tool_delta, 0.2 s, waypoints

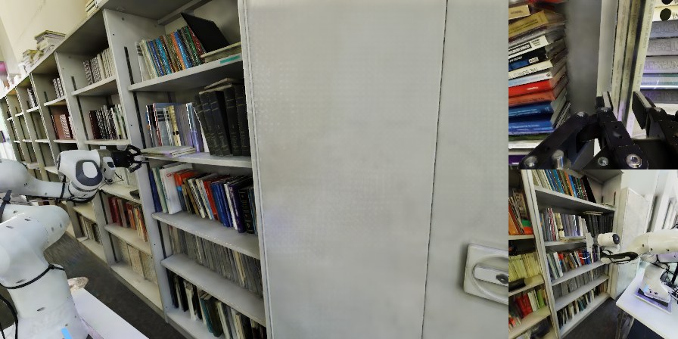R -536 170 1181, 64 15 76, 7 -99 14, 29. Camera 621, -2 22 97, 100 9 0

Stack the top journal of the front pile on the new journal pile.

R517523509487501503499
